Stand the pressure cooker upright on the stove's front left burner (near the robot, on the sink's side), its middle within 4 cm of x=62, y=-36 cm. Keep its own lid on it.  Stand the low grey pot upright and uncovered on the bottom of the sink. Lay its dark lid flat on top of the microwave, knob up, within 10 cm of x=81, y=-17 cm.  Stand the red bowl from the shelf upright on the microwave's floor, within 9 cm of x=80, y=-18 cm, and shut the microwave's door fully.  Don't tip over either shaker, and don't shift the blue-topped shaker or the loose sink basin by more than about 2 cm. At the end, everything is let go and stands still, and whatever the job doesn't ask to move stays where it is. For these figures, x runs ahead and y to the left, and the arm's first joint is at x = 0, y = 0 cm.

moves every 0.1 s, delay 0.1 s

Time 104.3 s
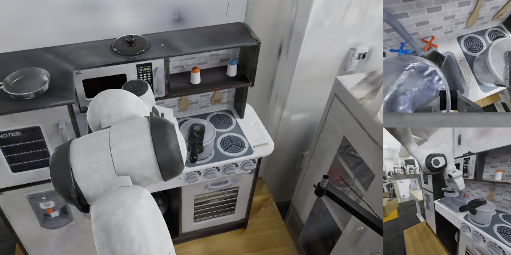C543 R468724467503595530600498495005e473618353

R498534504499503502500
R497536506499502502500
R497538507500502502500
R497540508500502502500
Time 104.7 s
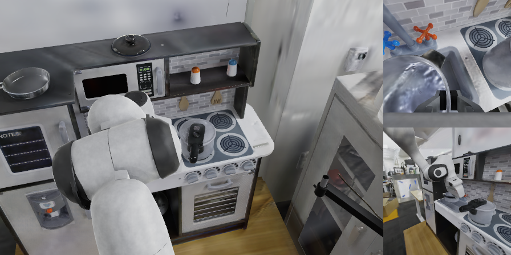C543 R466735470504596529600498495005e470625359

R498534505
R499531503
R500526500
R501522498500502503500
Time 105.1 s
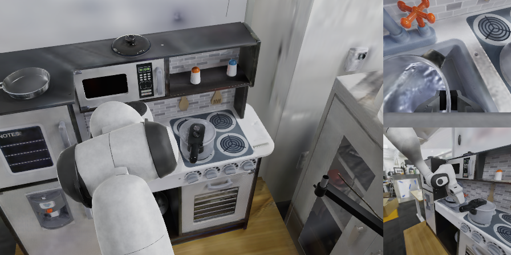C543 R465747472504596529600498494005e469632364

R501518497500502503500
R502514496
R502511496
R502508496
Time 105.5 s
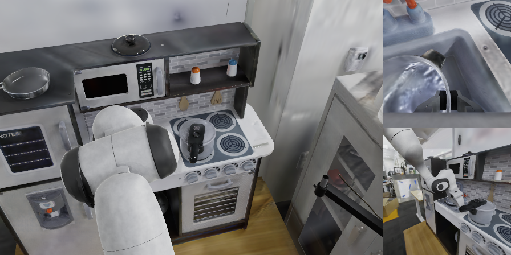C543 R465753472503596529600499493005e469636367

R501507496
R501507496
R502508495
R502506495
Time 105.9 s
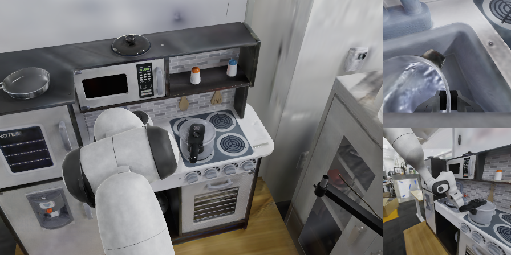C543 R465756473503596529600499493005e469638368

R502503495
R502500496
R502498496
R502497496
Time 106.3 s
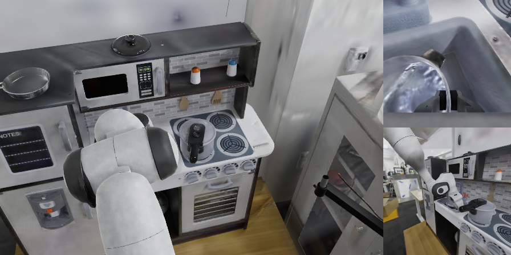C543 R465758473503596529600499493005e469639369

R502497495
R501497495
R501497495
R501498495
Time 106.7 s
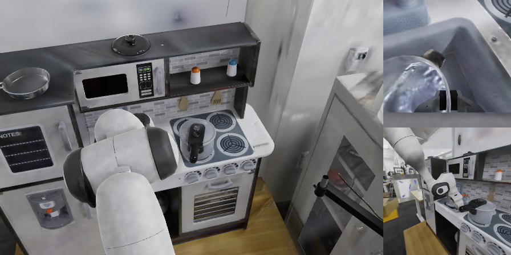C543 R465758473502596529600500492005e469639369

R501498495
R501498495
R500497495
R500497496
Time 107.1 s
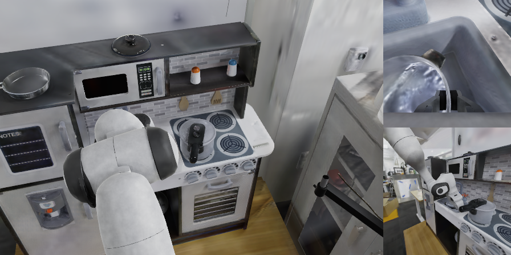C543 R466758472502596529600500493005e469639369

R499496497
R499497498
hold
hold
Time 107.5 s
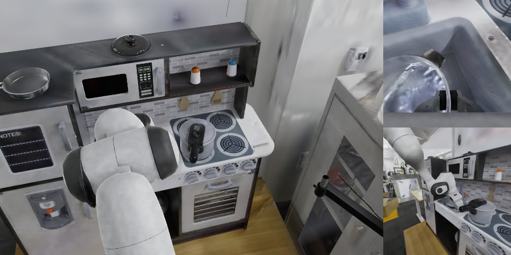C543 R466757471502596529600500492005e469638368

hold
hold
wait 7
R500501501500500499535
R500501501500500499535
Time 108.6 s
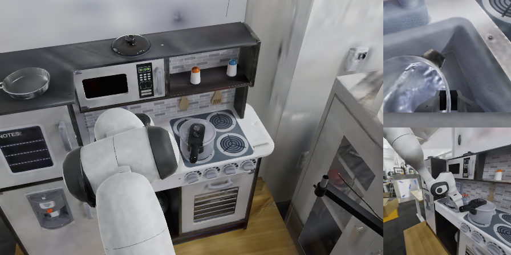C543 R465757471502596529600501492010e469638368

R500501501500500499525
hold
R502481499
R504461496
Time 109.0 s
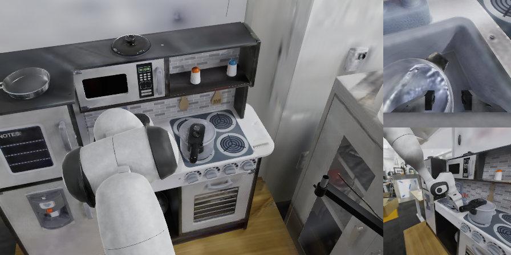C543 R465757471502596529600500493040e469637368

R505444487
R506434475
R508433461
R511437451497500500500
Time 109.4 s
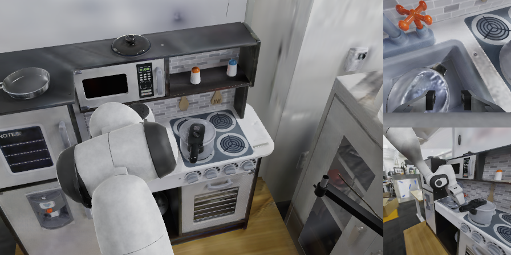C543 R466743471502595531600500492039e469630362

R513442444497500500500
R514446442497500500500
R513447441497500500500
R512447442
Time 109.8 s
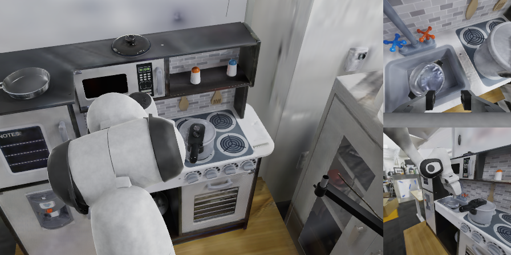C543 R470724459502595531600500493039e474614348

R508462455
R505477468
R502491481
R502500489
